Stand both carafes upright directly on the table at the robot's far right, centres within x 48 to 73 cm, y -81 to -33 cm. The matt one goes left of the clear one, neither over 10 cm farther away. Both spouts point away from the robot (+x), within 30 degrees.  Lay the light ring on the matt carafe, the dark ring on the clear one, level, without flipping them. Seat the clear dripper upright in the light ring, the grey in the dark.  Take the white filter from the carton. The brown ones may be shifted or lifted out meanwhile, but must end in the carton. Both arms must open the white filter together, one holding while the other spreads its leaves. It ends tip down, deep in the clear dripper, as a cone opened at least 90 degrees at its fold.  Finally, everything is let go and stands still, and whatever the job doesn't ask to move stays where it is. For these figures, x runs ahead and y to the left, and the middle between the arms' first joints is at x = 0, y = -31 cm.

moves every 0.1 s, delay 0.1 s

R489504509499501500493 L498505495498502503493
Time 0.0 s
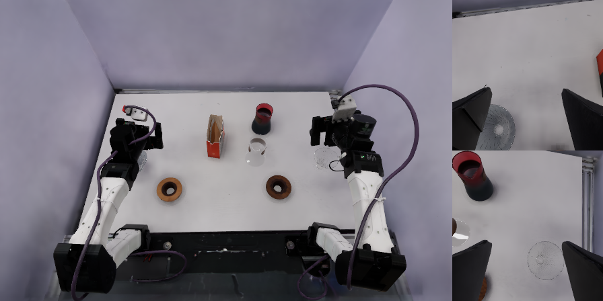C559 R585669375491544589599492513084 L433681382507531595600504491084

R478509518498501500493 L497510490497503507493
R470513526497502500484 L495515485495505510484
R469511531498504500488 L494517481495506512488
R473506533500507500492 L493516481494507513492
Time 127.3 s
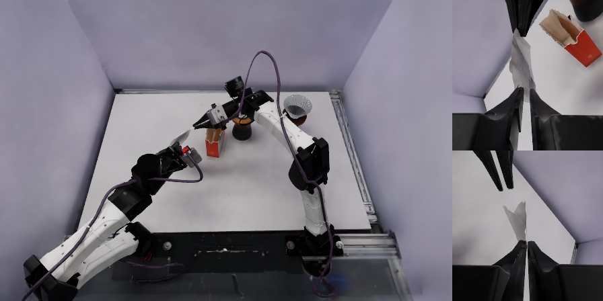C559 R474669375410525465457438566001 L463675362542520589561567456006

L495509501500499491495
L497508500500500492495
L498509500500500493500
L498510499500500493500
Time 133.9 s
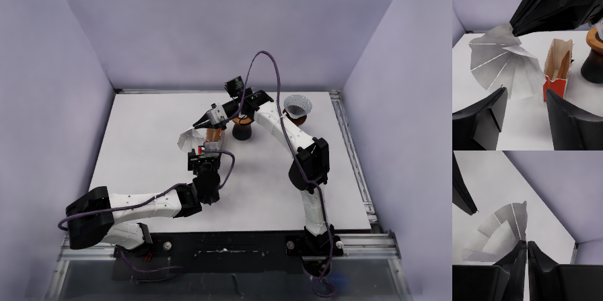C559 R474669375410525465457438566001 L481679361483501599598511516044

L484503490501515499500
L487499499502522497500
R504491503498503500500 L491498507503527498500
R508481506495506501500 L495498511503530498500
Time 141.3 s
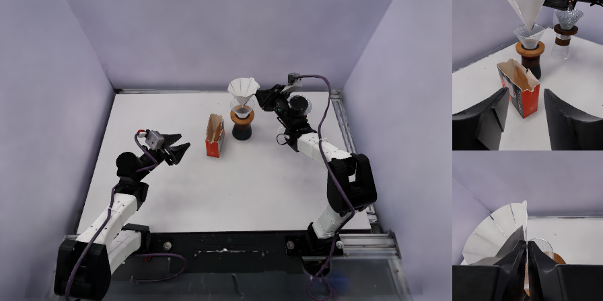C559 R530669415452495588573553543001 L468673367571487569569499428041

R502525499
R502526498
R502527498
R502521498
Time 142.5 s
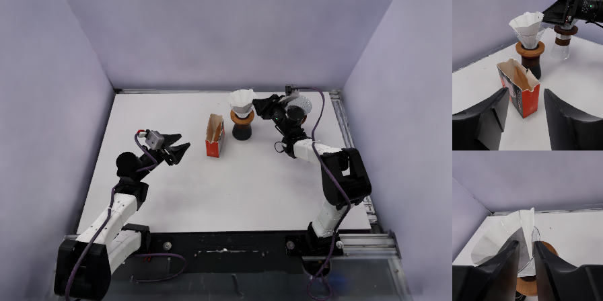C559 R530678415452494588573553544016 L468673367571487569569499428041

hold
hold
R500502500
hold
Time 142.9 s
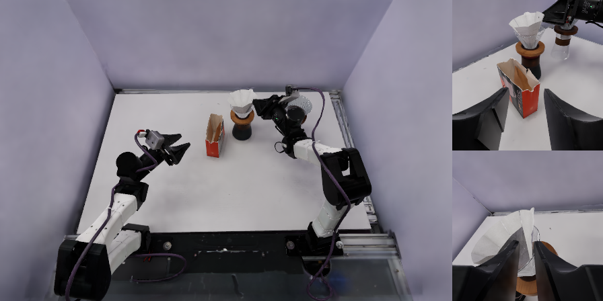C559 R530678415452493588573552544016 L468673367571487569569499428041

R504501492
R508501484
R513498475
R517485469
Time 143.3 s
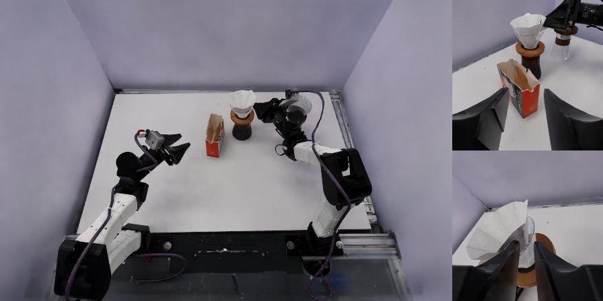C559 R532684412452497588574553541016 L468673367571487569569499428041

R519475463505500501506
R520473460505499501507
R516477465504499501505
R514481469502499501506
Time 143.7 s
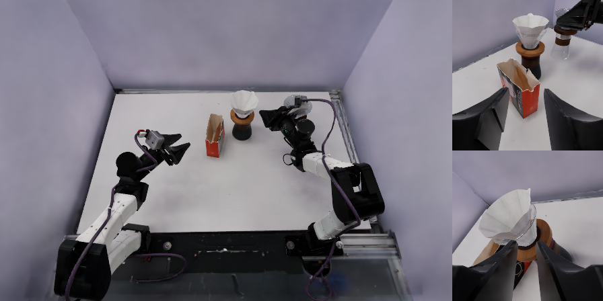C559 R539678400453494588574552543022 L468673367571487569569499428041

R511488473500499501506
R510495475498499501505
R509496478
R506496482
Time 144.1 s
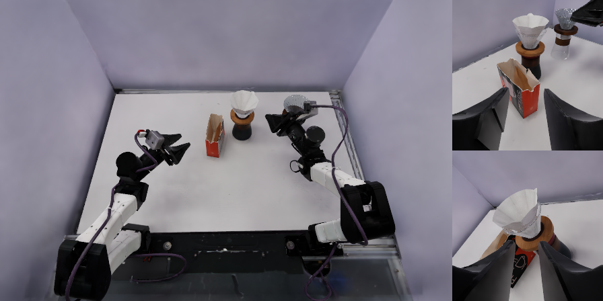C559 R543675393453492588574551544027 L468673367571487569569499428041

R505497485
R504498488
R504498489
R504498489
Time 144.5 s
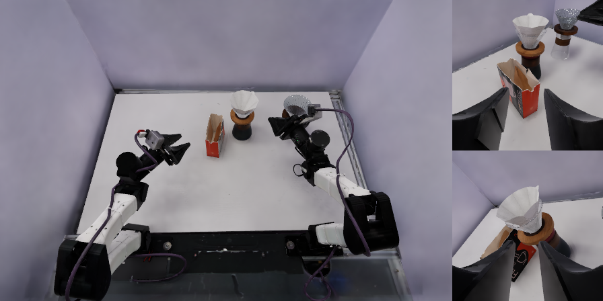C559 R545674390453492588574551545027 L468673367571487569569499428041

R504498488
R503498489
R502499492
R500499495
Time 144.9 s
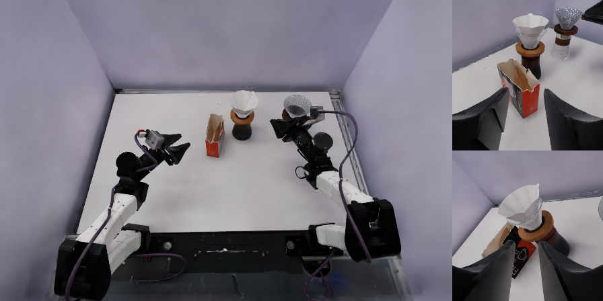C559 R546673387452491588574551545027 L468673367571487569569499428041

R500500497
R500500497
R500499497
R500499497
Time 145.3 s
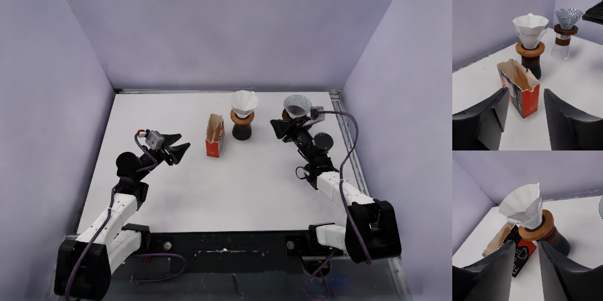C559 R546674387452492587574551545027 L468673367571487569569499428041

R500499498
hold
hold
hold
